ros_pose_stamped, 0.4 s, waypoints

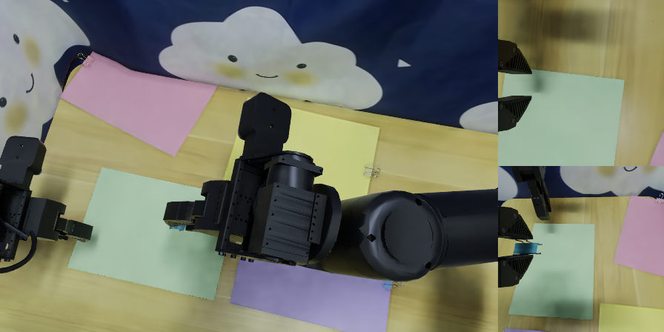R 245 142 234, -1 54 -84, 1 -84 -54, 21. L 202 363 78, -2 -1 -100, 8 -100 1, 29. Camera 174 33 793, 29 6 -96, 19 -98 0
right_pose: {position: {x: 0.2450, y: 0.1419, z: 0.2336}, orientation: {x: -0.959, y: -0.008, z: 0.004, w: 0.282}}
right_gripper: {position: 0.0209}
left_pose: {position: {x: 0.2019, y: 0.3634, z: 0.0779}, orientation: {x: 0.999, y: 0.042, z: -0.009, w: 0.006}}
left_gripper: {position: 0.0287}

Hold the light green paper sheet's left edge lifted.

right_pose: {position: {x: 0.2450, y: 0.1419, z: 0.2337}, orientation: {x: -0.959, y: -0.007, z: 0.003, w: 0.282}}
right_gripper: {position: 0.0189}
left_pose: {position: {x: 0.1829, y: 0.3847, z: 0.0658}, orientation: {x: 1.000, y: 0.007, z: 0.002, w: -0.002}}
left_gripper: {position: 0.0277}
